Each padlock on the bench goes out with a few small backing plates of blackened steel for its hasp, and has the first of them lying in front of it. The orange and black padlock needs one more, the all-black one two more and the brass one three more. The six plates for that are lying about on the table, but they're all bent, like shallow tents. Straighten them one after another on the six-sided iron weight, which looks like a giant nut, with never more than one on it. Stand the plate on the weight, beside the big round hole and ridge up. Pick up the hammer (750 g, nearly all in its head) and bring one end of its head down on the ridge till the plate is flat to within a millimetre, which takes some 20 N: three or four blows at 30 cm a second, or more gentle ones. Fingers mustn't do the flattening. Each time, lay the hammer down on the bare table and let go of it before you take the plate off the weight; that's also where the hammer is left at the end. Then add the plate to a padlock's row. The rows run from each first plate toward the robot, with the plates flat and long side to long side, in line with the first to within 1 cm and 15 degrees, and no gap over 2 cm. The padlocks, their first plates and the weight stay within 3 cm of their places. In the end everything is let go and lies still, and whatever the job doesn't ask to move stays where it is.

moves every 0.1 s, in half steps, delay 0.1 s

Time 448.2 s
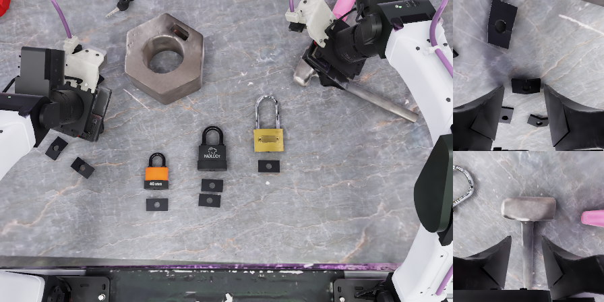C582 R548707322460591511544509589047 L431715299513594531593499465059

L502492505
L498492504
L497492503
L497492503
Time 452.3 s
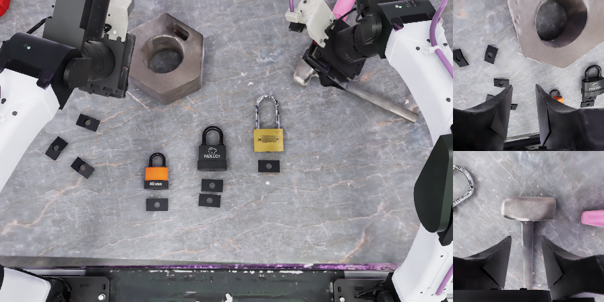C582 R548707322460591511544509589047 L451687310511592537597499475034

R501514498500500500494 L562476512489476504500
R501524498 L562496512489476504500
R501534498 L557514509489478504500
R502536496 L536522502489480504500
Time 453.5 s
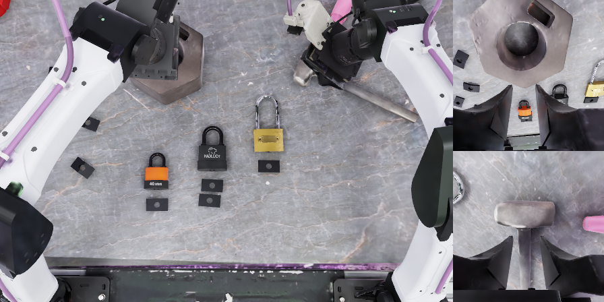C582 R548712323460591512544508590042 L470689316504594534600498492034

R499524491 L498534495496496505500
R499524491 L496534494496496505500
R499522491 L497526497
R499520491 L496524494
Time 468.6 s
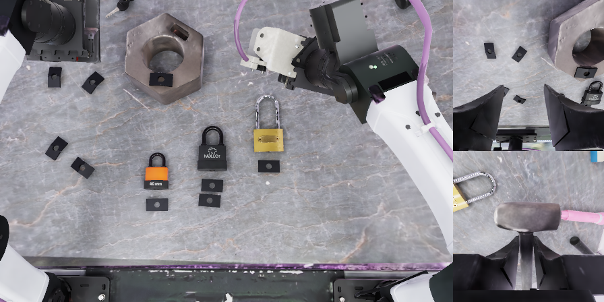C582 R538686315476589538523467592021 L436680320500595533600501497059

R477360558556500516490 L491500501502506496500
R489362561554502517490 L500498500502506496500
R492364560552502516490 L500500500502506496500
R493364558551502518490 L500500500502506496500
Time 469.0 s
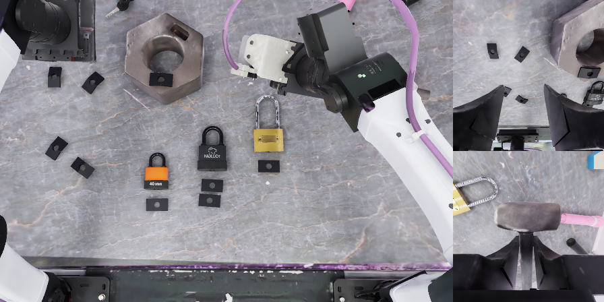C582 R535685315476589540520465591021 L435680320500595532600501497059

R466360553562498513490 L480500502
R438366547568496510490 L480498502
R414386539570492504490 L484498502
R393420526565488502490 L496500500
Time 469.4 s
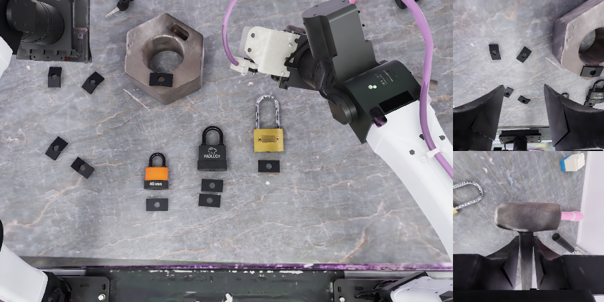C582 R533674318476580554521450584021 L433679320502594533600500495059

R393446517559488499490 L504500500
R404452520558492497490 L504502500
R413442530564498499490 L504500500
R412432538567500501490
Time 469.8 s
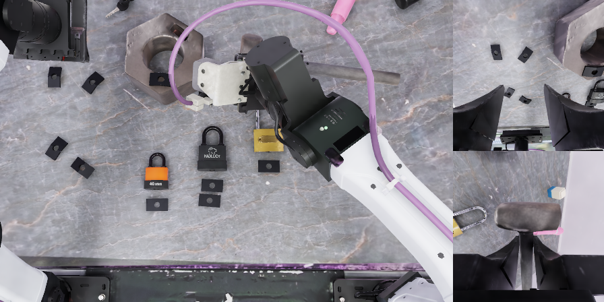C582 R517674314472572563507436577021 L432679320502594533600500495059

R408434541570500504490
R404444537568500503490
R403456532565500502490
R405460529565500502490
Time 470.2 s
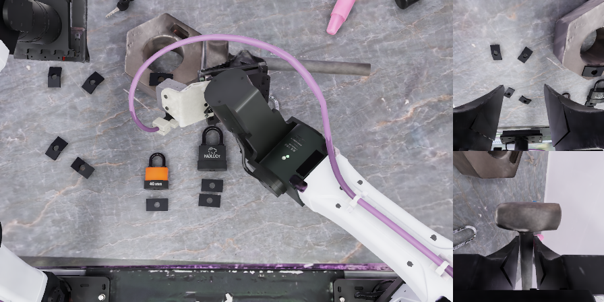C582 R503672314470559575499421561021 L432679320502594533600500495059

R408454526564502503490
R438444528554506510490
R445436526553508514490
R452430525550508515490
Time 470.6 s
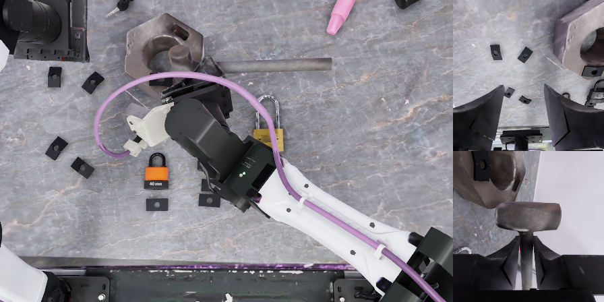C582 R490676314467549581488413548021 L432679320502594533600500495059

R455432524550510515490
R463440521544510514490
R462442516540508517490
R466438514538506518490
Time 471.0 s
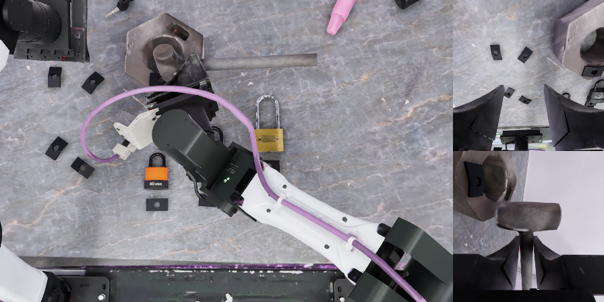C582 R484676315467540586484408537021 L432679320502594533600500495059

R470432515537508520490
R474432515536508522490
R475434513534508521490
R473434512534508523490
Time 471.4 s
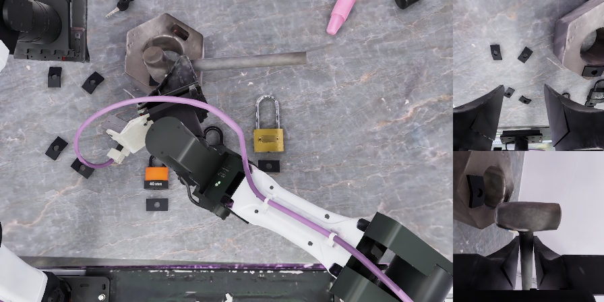C582 R481676315466535587482406530021 L432679320502594533600500495059

R474434510534506523490
R478434510531508524490
R484430511528508525490
R491430511526510526490
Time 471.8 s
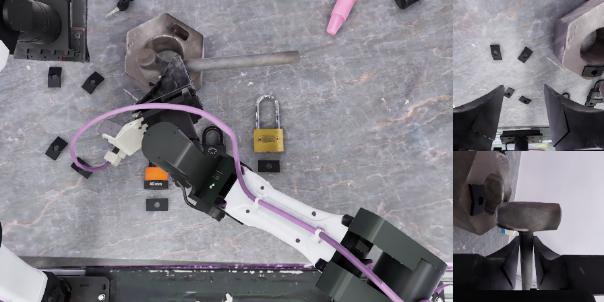C582 R478677315465531588479405525021 L432679320502594533600500495059

R493430512523510527490
R493432512521510527490
R493434512521508527490
R491436511519508526490
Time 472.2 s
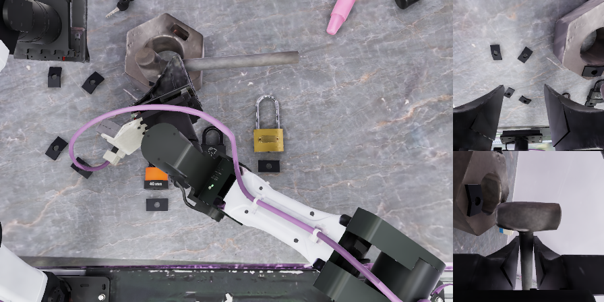C582 R478676315466529589480405523021 L432679320502594533600500495059

R489440510518506525490
R488444508517502522490
R489452506513500521490
R489464504510498517490
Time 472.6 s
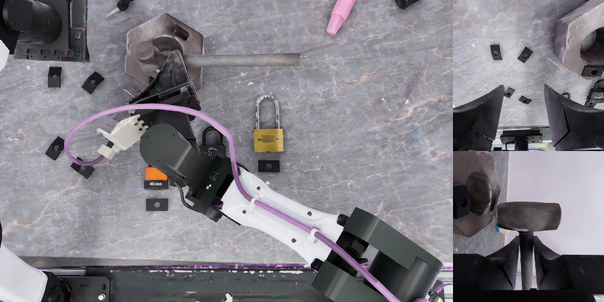C582 R478672316467523592485403519021 L432679320502594533600500495059

R493476501506498511490
R495484502503498508490
R496494500
hold
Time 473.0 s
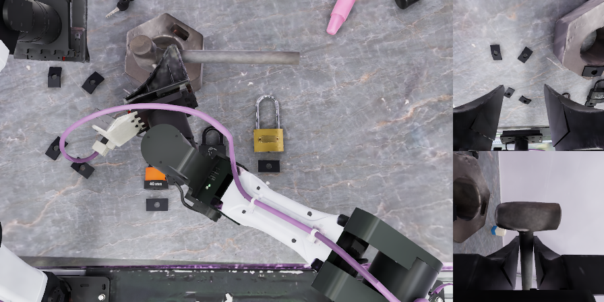C582 R477668317467518593491402516021 L432679320502594533600500495059

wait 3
R498526499497498497490
R498550499498498495490
R499572497496498494490
R501592498493498491490
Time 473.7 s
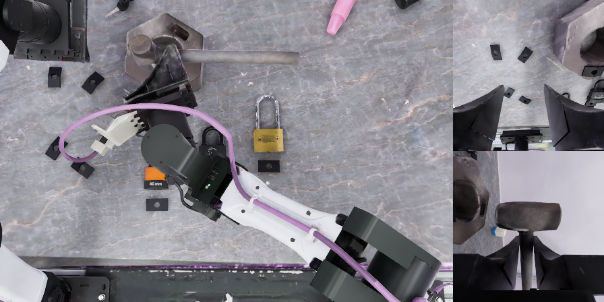C582 R477669317466516593492401515021 L432679320502594533600500495059

R504610495501498503490
R508620492509498515490
R510624491518498529490
R513620490524498536490
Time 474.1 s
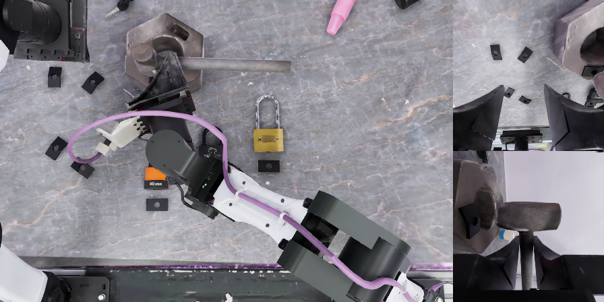C582 R476681318466513593496401512021 L432679320502594533600500495059

R514528488512498518490
R514464487492496488490
R514456487472496458490
R514452487466496448490
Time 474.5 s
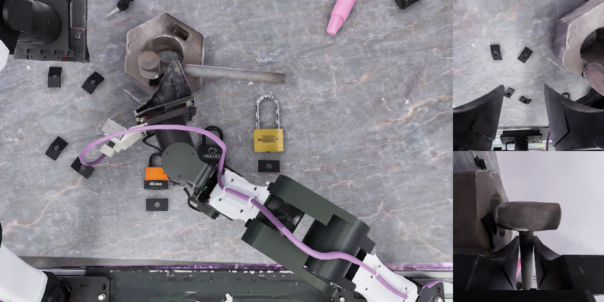C582 R475686318466500594510401503021 L432679320502594533600500495059

R514492487483496473490
R511546490497498497490
R508594492510498517490
R508624491517498527490
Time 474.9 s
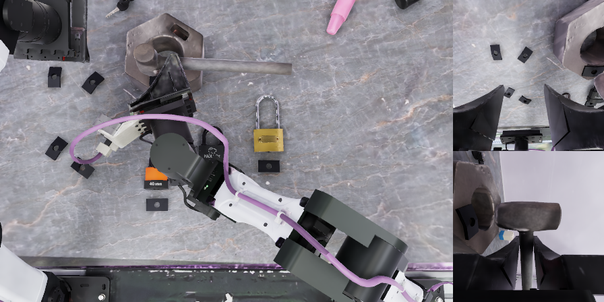C582 R476679318466509594500400509021 L432679320502594533600500495059

R514562488504496506490
R516472487491496485490
R514454487472496458490
R514450488466496448490
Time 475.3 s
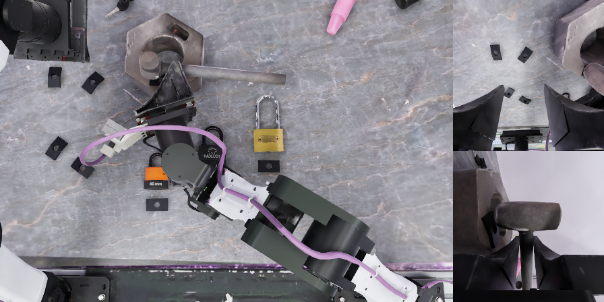C582 R476686318466502594507400505021 L432679320502594533600500495059

R514492488482496475490
R510546491497496497490
R508594492510496517490
R508624492516496529490
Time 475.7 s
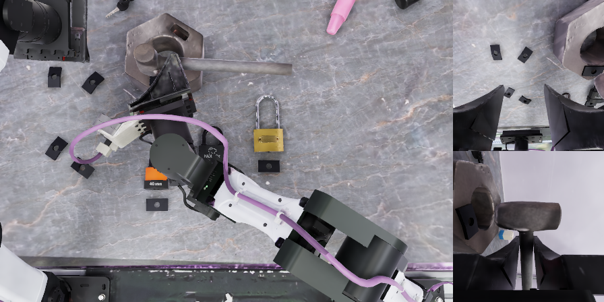C582 R476679318466508594500400509021 L432679320502594533600500495059

R511562490504496506490
R514474487489496484490
R514452488472496460490
R514448487467496451490
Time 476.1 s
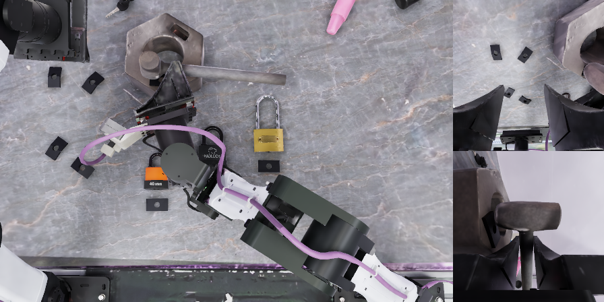C582 R476686318467503594506400505021 L432679320502594533600500495059

R514490488484494476490
R508546491496494498490
R505596493508494517490
R508626492516496529490
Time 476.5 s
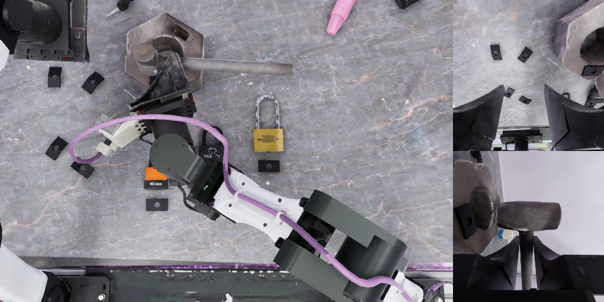C582 R476678318467508594500400509021 L432679320502594533600500495059

R511566490501496507490
R514478487488496486490
R512442488475494463490
R514426487472494460490
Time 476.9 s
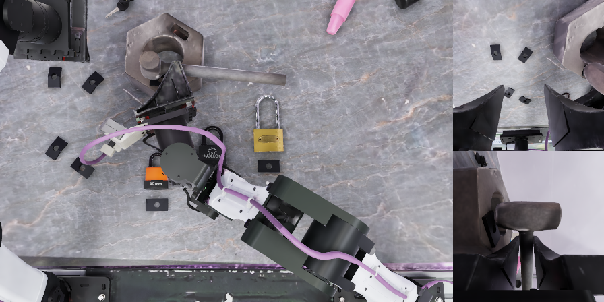C582 R476686318467503594506400505021 L432679320502594533600500495059

R512440488480494472490
R509474489485496480490
R505506493487496486490
R505520493488496486490
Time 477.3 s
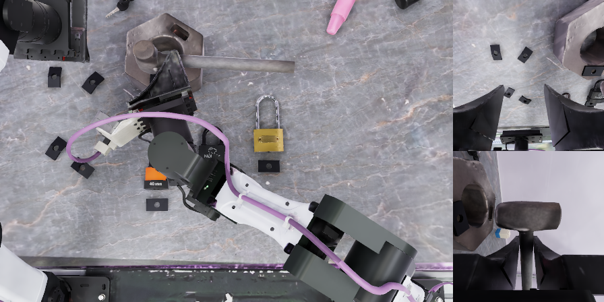C582 R477674317467511594497401510021 L432679320502594533600500495059

R505512493491496492490
R504502495494496498490
R504496495
R504490495
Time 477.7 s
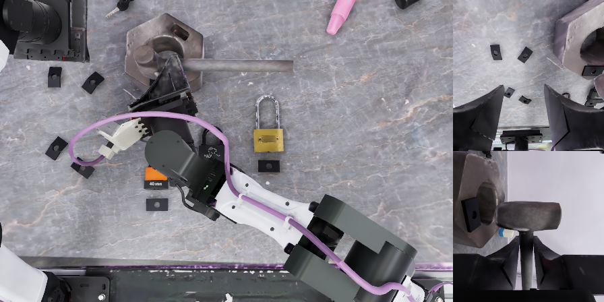C582 R476679317466518593490402515021 L432679320502594533600500495059

R506486496
R508486497
R507490499
R505500498
